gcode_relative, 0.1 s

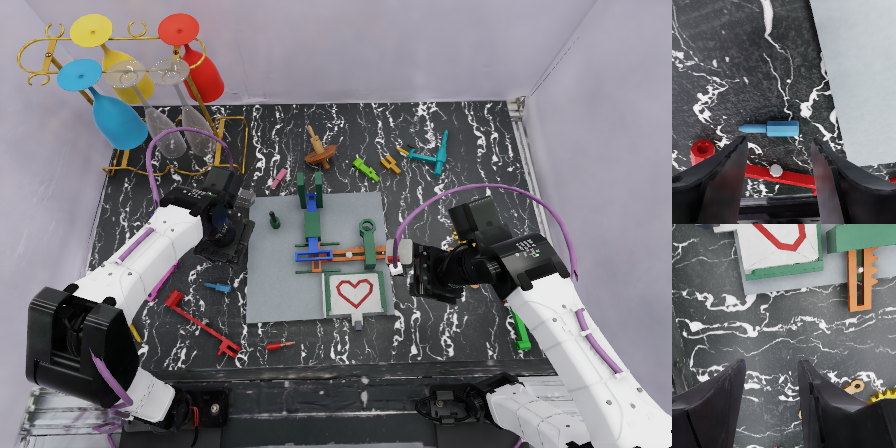R 217 -179 164, 5 52 -85, 99 -10 0, 38. L 298 223 70, 9 4 -100, -28 -96 -7, 47. Camera 73 -3 839, 37 -2 -93, -2 -100 1

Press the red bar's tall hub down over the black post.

T1 G91 G1 X0.0 Y0.0 Z0.0 A0.0 B0.0 C0.0 S39.1
T2 G91 G1 X-3.0 Y9.7 Z-0.4 A0.4 B1.4 C-1.1 S45.7
